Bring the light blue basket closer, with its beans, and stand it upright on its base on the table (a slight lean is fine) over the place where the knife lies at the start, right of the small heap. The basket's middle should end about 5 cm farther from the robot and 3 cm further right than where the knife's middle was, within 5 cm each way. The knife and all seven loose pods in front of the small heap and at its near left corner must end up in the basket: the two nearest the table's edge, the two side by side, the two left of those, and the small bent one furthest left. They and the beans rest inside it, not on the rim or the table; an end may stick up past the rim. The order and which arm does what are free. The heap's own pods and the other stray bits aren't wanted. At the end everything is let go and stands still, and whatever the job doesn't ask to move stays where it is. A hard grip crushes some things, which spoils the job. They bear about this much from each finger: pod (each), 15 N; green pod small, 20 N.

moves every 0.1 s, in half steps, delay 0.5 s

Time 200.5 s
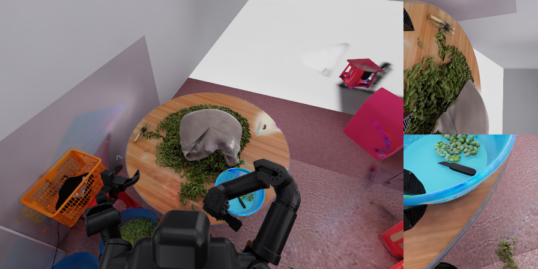C549 R529771350532587536442548434011e570664334 L403730394528525593596501471095e407761278

R465434478498502504500
R451418474498504506500
R426438501495518516500
R407470524487534525500
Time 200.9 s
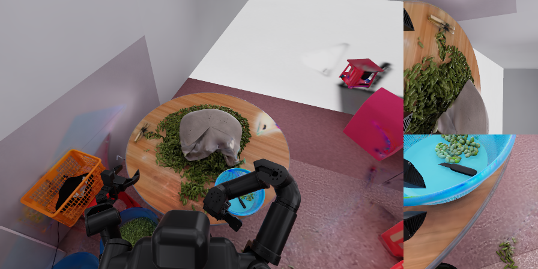C549 R529770350532587536442549435034e570663334 L403730394528525593596501471095e407761278

R410490540485542529500
R420500538485542531500
R425504535483542529486
R423504535483542529486
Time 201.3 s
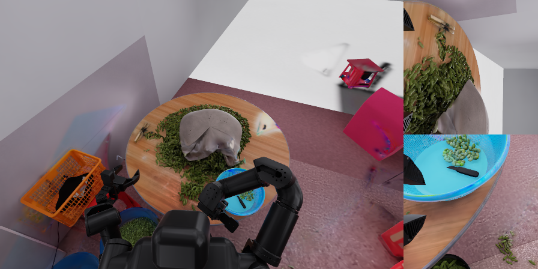C549 R523759345532588534440547435040e568656332 L403730394528525593596501471095e407761278

R427504535487538527490
R431504533487532523500
R441504527491524516500
R451502524494516510500
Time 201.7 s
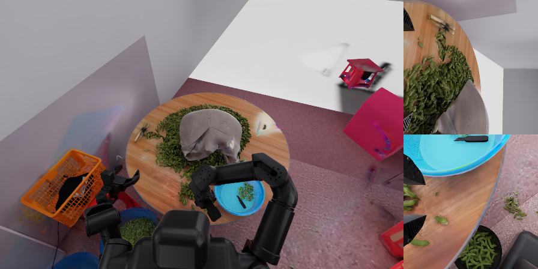C549 R505755351520596517417526451040e564656334 L403730394528525593596501471095e407761278

R472500511496508506500
R490500502
hold
hold
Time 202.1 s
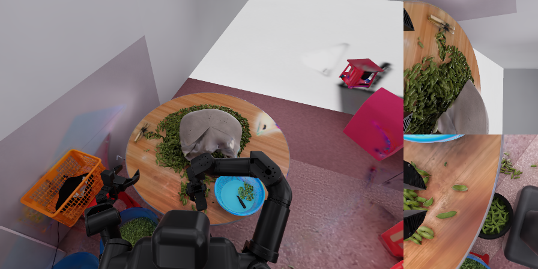C549 R489756358503600502403504476027e560662337 L403730394528525593596501471095e407761278

hold
hold
hold
hold
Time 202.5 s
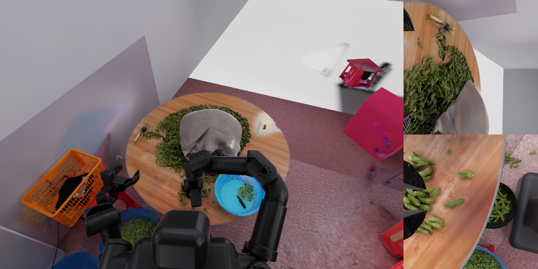C549 R484756361500600501402500482027e558664339 L403730394528525593596501471095e407761278

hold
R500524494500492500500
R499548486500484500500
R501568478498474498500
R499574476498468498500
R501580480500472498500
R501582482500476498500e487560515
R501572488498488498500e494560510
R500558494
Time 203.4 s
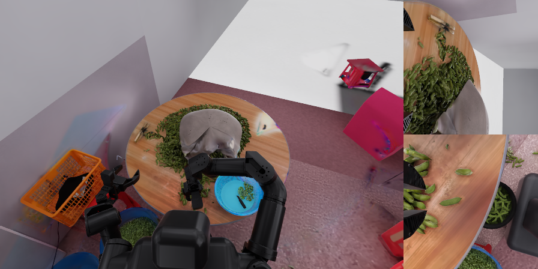C549 R484762359499600501404499474027e557667340 L403730394528525593596501471095e407761278

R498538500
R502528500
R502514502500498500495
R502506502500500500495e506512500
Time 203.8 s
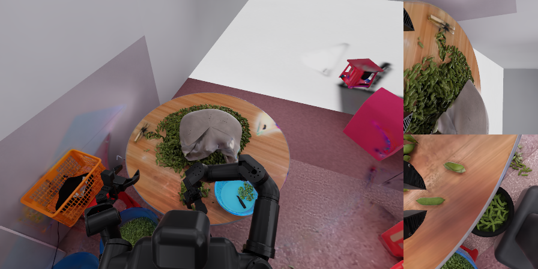C549 R484778355500600501410500456027e553676343 L403730394528525593596501471095e407761278

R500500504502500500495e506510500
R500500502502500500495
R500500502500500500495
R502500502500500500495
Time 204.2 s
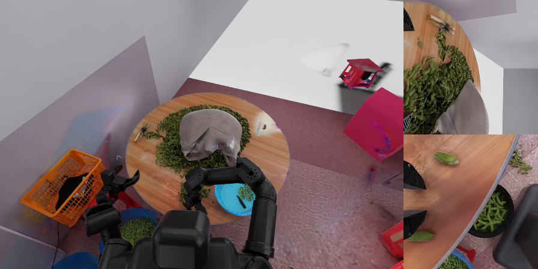C549 R483785354500600500410500456027e552682343 L403730394528525593596501471095e407761278

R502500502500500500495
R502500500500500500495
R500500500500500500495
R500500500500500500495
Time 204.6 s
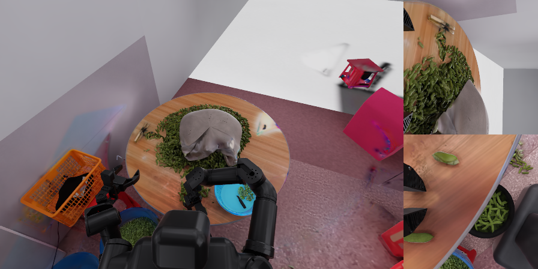C549 R483786355500600500410500456022e553683343 L403730394528525593596501471095e407761278

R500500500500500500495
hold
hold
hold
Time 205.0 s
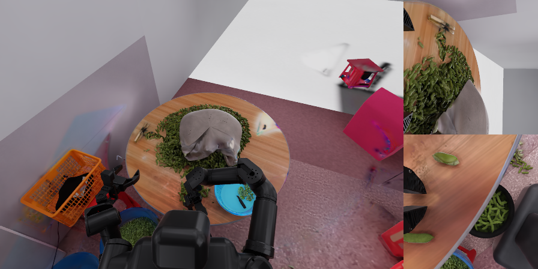C549 R483786355499600500410499456016e553683343 L403730394528525593596501471095e407761278

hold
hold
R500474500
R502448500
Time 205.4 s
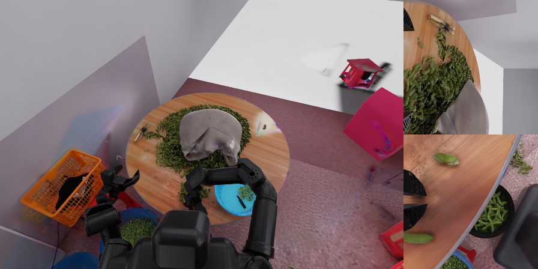C549 R484786355500600500410499456010e553683343 L403730394528525593596501471095e407761278

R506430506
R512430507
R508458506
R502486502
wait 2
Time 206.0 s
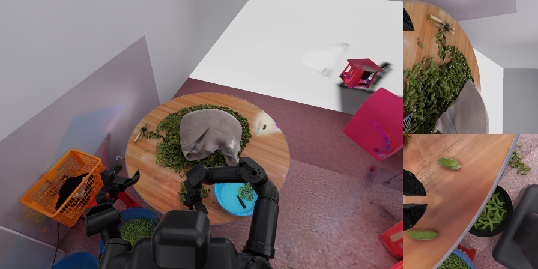C549 R484779355500600499410500456009e554680343 L403730394528525593596501471095e407761278

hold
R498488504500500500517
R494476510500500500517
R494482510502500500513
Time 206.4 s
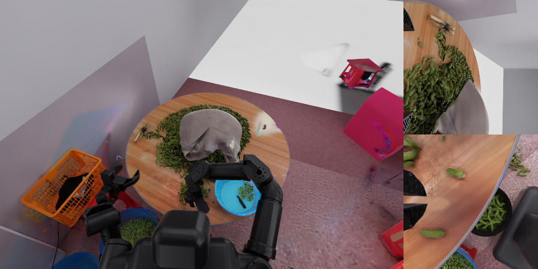C549 R485772356499600500410499456009e557675342 L403730394528525593596501471095e407761278

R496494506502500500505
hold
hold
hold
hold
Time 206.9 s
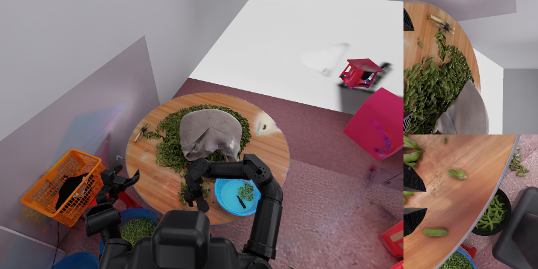C549 R485770356500600500410500456023e556674342 L403730394528525593596501471095e407761278

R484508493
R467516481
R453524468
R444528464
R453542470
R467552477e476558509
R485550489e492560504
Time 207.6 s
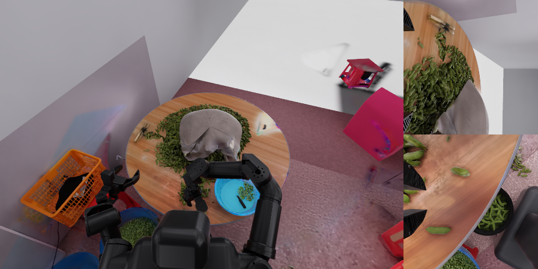C549 R484770357500600501410500456025e555674342 L403730394528525593596501471095e407761278

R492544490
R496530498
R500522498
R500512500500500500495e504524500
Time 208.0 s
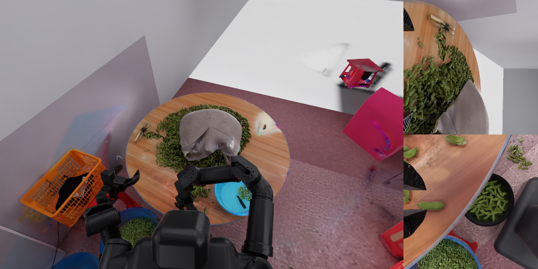C549 R473777351500600501411500455025e547679344 L403730394528525593596501471095e407761278

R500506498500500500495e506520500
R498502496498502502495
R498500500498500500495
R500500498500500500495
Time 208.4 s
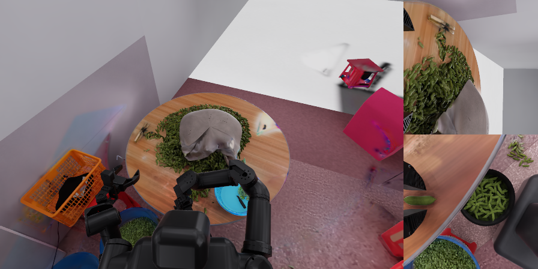C549 R472785349500600500411500455025e546687345 L403730394528525593596501471095e407761278

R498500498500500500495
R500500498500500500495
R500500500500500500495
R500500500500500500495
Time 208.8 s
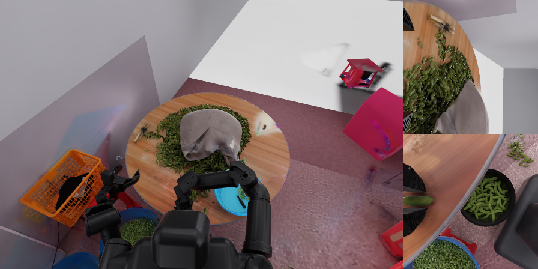C549 R472786349500600501410500456021e546690344 L403730394528525593596501471095e407761278

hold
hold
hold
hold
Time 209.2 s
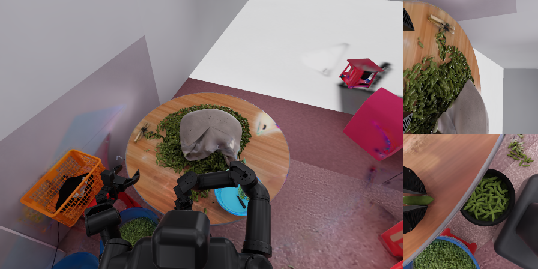C549 R472786349500600500410500456016e546690344 L403730394528525593596501471095e407761278

R502474500
R502446500
R504430506
R512430507
R508458508e518488497
R500484504e508504500
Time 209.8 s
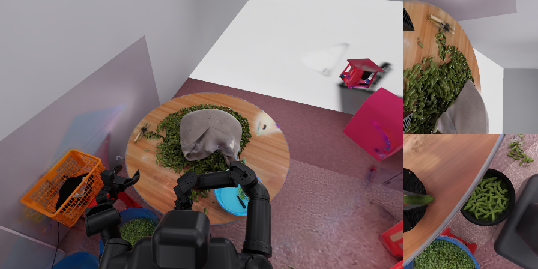C549 R472785349500600500410500456013e547689344 L403730394528525593596501471095e407761278

hold
hold
hold
hold
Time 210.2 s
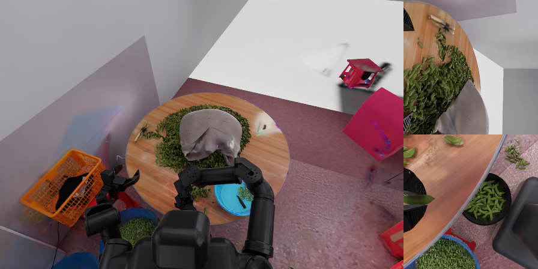C549 R474773350500600500410500456013e550683344 L403730394528525593596501471095e407761278

R524486507
R549474514
R577456523
R595446524
R611444531
R619448531
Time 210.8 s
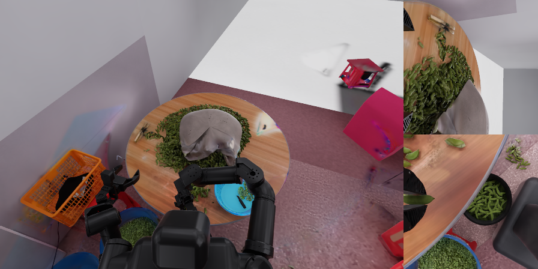C549 R474772350500600500410500456013e551683344 L403730394528525593596501471095e407761278

R626462532
R630474534
R634496536
R632510536
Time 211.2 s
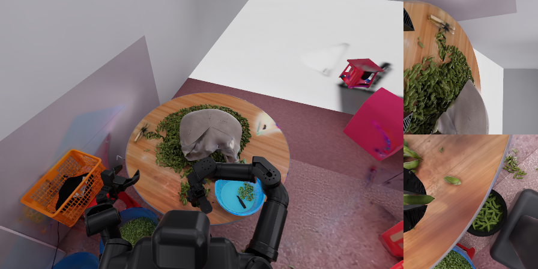C549 R492763354500600500411500455013e566678339 L403730394528525593596501471095e407761278

R593560524
R555602516
R522610499
R504594496
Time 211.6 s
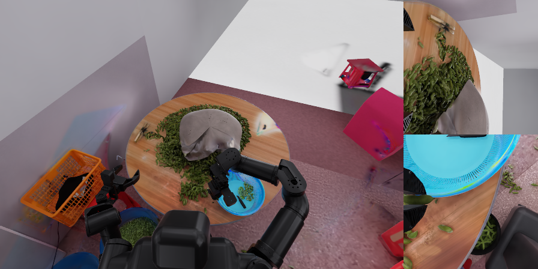C549 R515756360500600500411500455013e581675331 L403730394528525593596501471095e407761278

R496566496
R498546496
R498520502
R498506500
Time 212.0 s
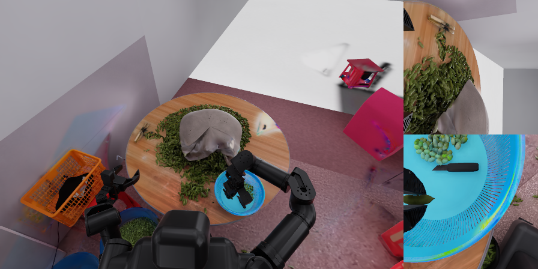C549 R535768366500600502411501455013e590682325 L403730394528525593596501471095e407761278

hold
hold
R498496502500500500514
R498494502500500500514
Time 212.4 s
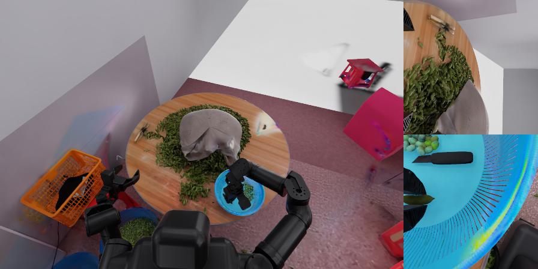C549 R536783365500600500410500455013e589690326 L403730394528525593596501471095e407761278

R500472500500500500511
R500454500
R500428504
R500410502500502500500
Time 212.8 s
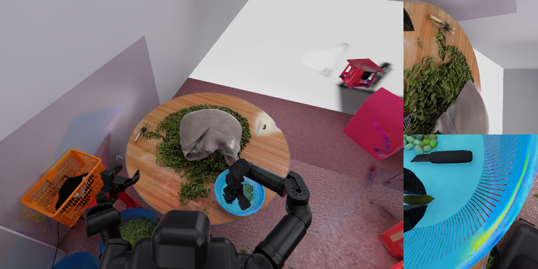C549 R536783365500600500410500455014e589690326 L403730394528525593596501471095e407761278

R478400495502510500500
R455400486502518500500
R421438471500522500500
R394476463502524498500
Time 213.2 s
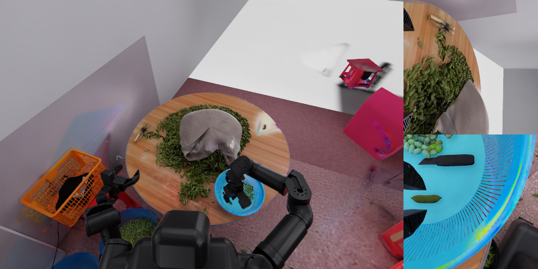C549 R536776365500600500410500456026e589687325 L403730394528525593596501471095e407761278

R390512453500520498500
R394528455498518500500
R420548463498514500500
R443558473498510500500
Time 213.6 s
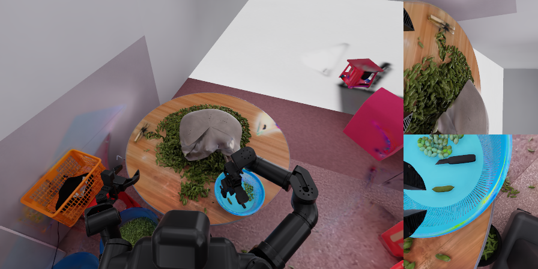C549 R531759363499600500407499463026e590678324 L403730394528525593596501471095e407761278

R467552481e473514519
R483542487e481508513
R496520496
R500506496
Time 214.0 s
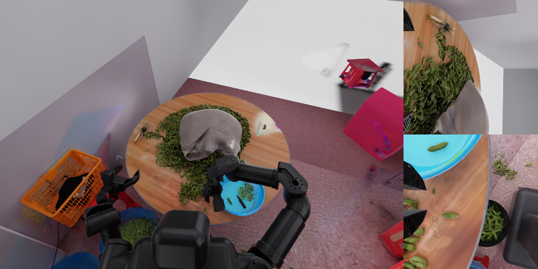C549 R507759356500600501402500481026e582676330 L403730394528525593596501471095e407761278

hold
hold
hold
hold
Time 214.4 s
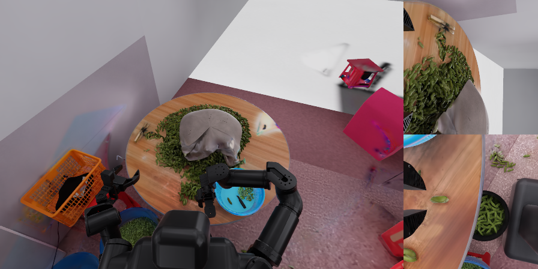C549 R500769353499600500401499485026e577679334 L403730394528525593596501471095e407761278

R502520498
R502540494
R504556492
R502560492
R502552496
R502544496
R500530500
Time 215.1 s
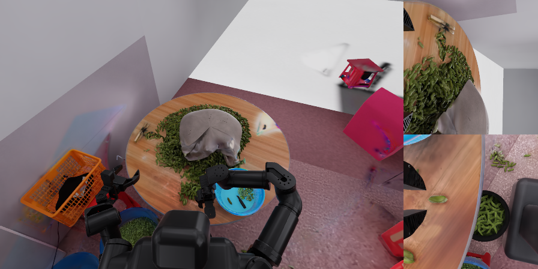C549 R500770353499600500401499485026e577680334 L403730394528525593596501471095e407761278

R500522498
R500510502500500500495
R502504500500500500495
R500502502500500500495
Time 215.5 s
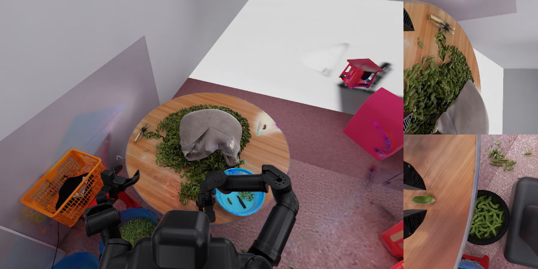C549 R500782352499600500401499485026e576685335 L403730394528525593596501471095e407761278

R500502500500500500495
R500502500500500500495
R500500500500500500495
R500500500500500500495
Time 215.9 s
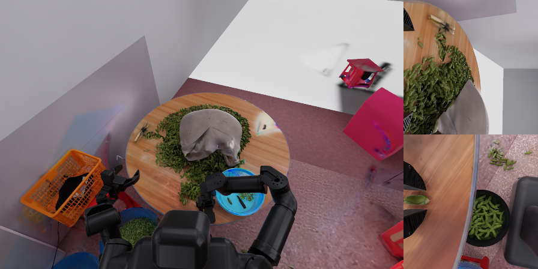C549 R501786351500600500401500485024e575687336 L403730394528525593596501471095e407761278

R500500500500500500495
R500500500500500500495
R500500500500500500495
hold
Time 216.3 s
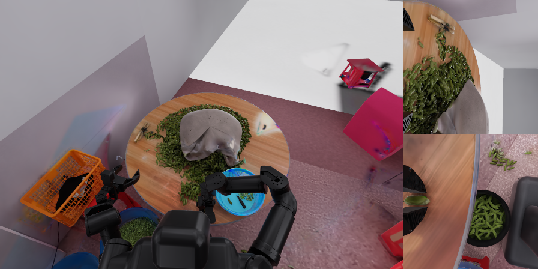C549 R501786352500600500401500485018e575687336 L403730394528525593596501471095e407761278

hold
hold
R500474500
R500446500
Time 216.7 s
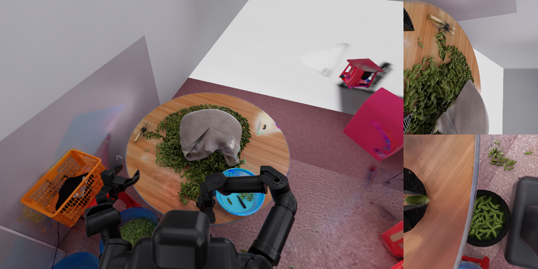C549 R501786352500600500401500485013e575687336 L403730394528525593596501471095e407761278

R504430508
R512428509
R508458508
R500486504
hold
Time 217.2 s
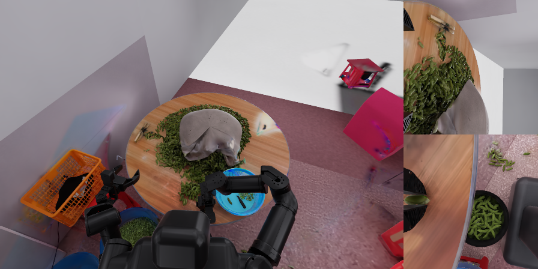C549 R501784351500600499401500485013e575687335 L403730394528525593596501471095e407761278

hold
hold
R506472504
R510446508
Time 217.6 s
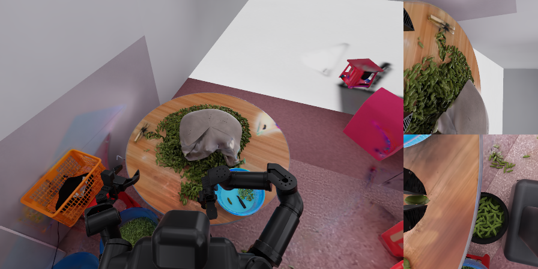C549 R502772353499600500401499485013e578680333 L403730394528525593596501471095e407761278

R531426533
R552422548
R579444573
R596470584
R604502589
R602520588
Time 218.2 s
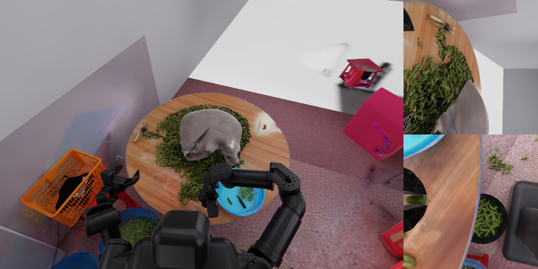C549 R505765353500600499401500484013e580678332 L403730394528525593596501471095e407761278

R571566557
R541604532
R514606505
R504590500
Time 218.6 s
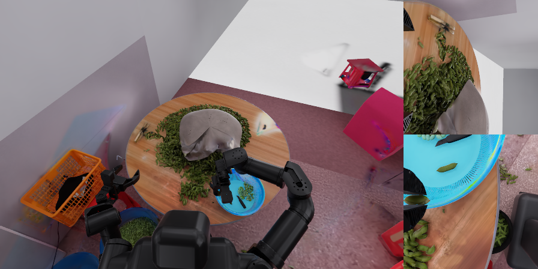C549 R521756367499600500401499483013e585675328 L403730394528525593596501471095e407761278

R498562500
R500544498
R500520500
R500506500
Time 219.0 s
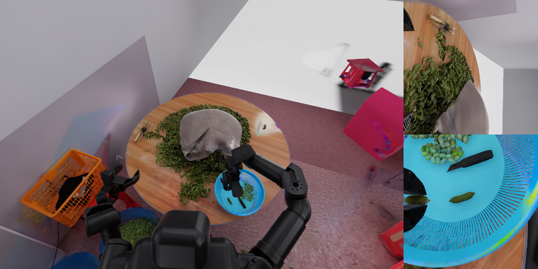C549 R534771378500600501401500484013e585681329 L403730394528525593596501471095e407761278

hold
hold
R500496502500500500511
R500494502500500500511
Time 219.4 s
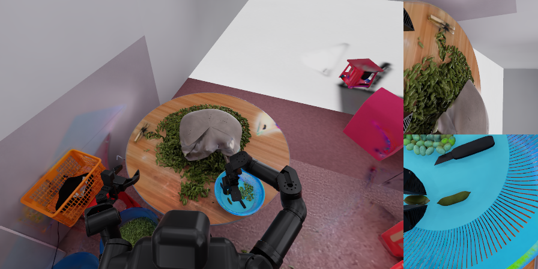C549 R534783377500600500401500485013e584687330 L403730394528525593596501471095e407761278

R500470502500500500509
R500448500
R498414502502500500513
R498394502502500500513
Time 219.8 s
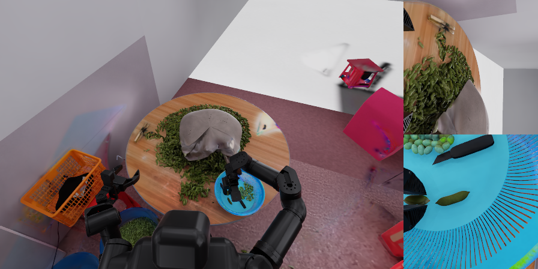C549 R534783377500600500401500485014e583688330 L403730394528525593596501471095e407761278

R460396496502500500509
R425408483
R391452471
R374488468502500500500
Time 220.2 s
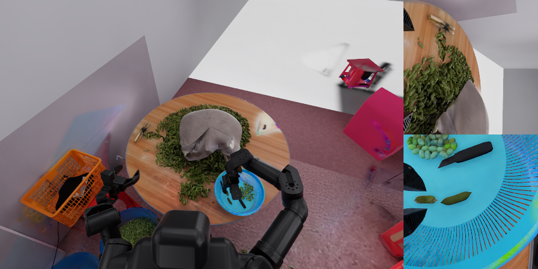C549 R534776377500600499401500485024e584684330 L403730394528525593596501471095e407761278

R366512460500500500500
R368520462500502500500
R374534462
R376544461
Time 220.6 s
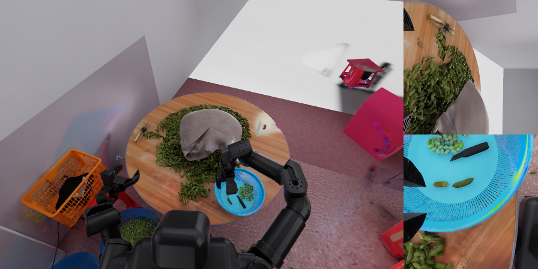C549 R526757375500600499401500486034e583675329 L403730394528525593596501471095e407761278

R392544467e415518530
R409540472498502500500e425520521
R439530485
R457522486
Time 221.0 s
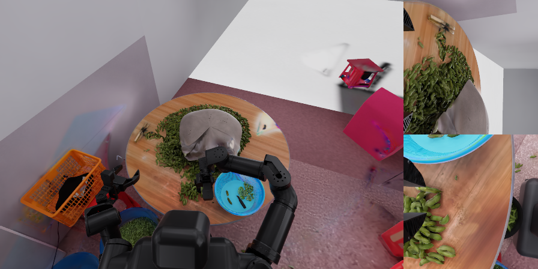C549 R496759368500600501401500488034e568674337 L403730394528525593596501471095e407761278

R478510497
R492502498
hold
hold
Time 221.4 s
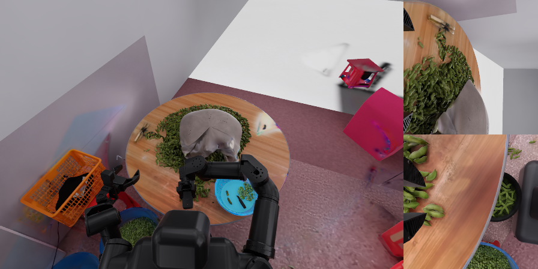C549 R475767362500600500401500488034e553678343 L403730394528525593596501471095e407761278

hold
R500520496
R500540494
R502556490
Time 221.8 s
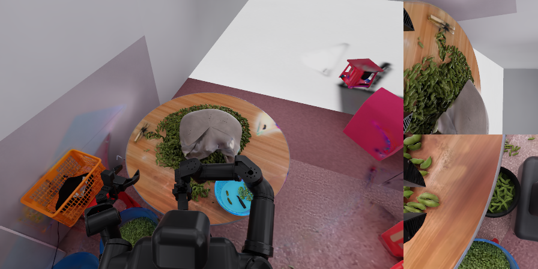C549 R471769361500600500401500489034e549680344 L403730394528525593596501471095e407761278

R502560492
R502554496e500546500
R502546498e502546500
R500532496
R500520498
R500510500500498500495
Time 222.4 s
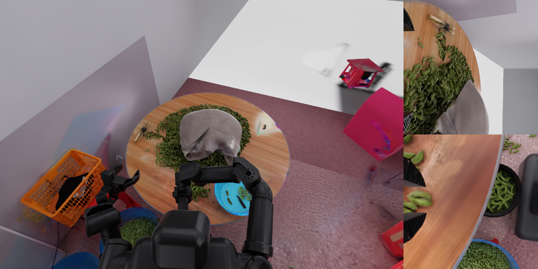C549 R470777360500600500401500489034e548684344 L403730394528525593596501471095e407761278

R502504500500500500495
R500502502500500500495
R500502500500500500495
R500502500500500500495
